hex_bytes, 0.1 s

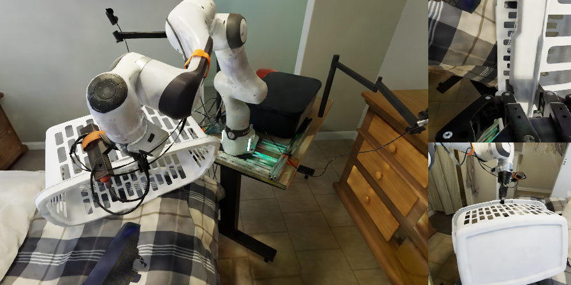R -211 471 569, -9 85 51, -43 -50 75, 24. Camera 900, 0 59 81, 100 0 0

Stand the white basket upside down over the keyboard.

83B77580176D88D752FEC
